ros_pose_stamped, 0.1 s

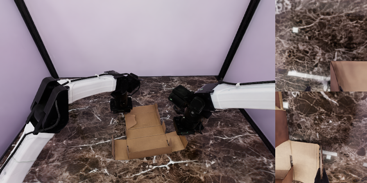R 260 -183 46, 15 6 -99, 15 -99 -3, 1. L 403 89 16, 20 7 -98, 14 -99 -4, 31. Camera -87 1 580, 76 0 -65, 0 -100 -1
right_pose: {position: {x: 0.2596, y: -0.1827, z: 0.0462}, orientation: {x: -0.994, y: -0.075, z: -0.076, w: 0.022}}
right_gripper: {position: 0.0008}
left_pose: {position: {x: 0.4026, y: 0.0891, z: 0.0160}, orientation: {x: -0.992, y: -0.068, z: -0.104, w: 0.028}}
left_gripper: {position: 0.0310}

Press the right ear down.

right_pose: {position: {x: 0.2594, y: -0.1827, z: 0.0462}, orientation: {x: -0.994, y: -0.075, z: -0.076, w: 0.022}}
right_gripper: {position: 0.0000}
left_pose: {position: {x: 0.4051, y: 0.0932, z: 0.0302}, orientation: {x: -0.991, y: -0.070, z: -0.115, w: 0.018}}
left_gripper: {position: 0.0300}
